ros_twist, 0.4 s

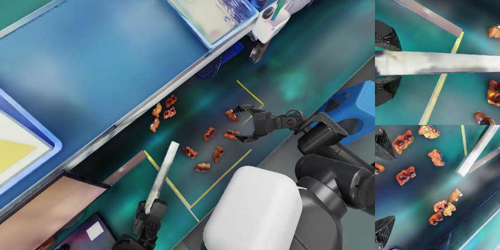R 280 -269 178, 58 42 -70, 79 -50 35, 92. L 257 208 97, 39 -21 -89, -85 -46 -26, 42. Camera 214 40 1007, 22 -19 -96, -65 -76 0

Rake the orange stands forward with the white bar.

right_twist: {linear: {x: -0.001, y: 0.059, z: -0.013}, angular: {x: -0.16, y: 0.00, z: 0.18}}
right_gripper: {position: 0.092}
left_twist: {linear: {x: 0.026, y: -0.034, z: 0.005}, angular: {x: 0.03, y: -0.09, z: -0.21}}
left_gripper: {position: 0.000}
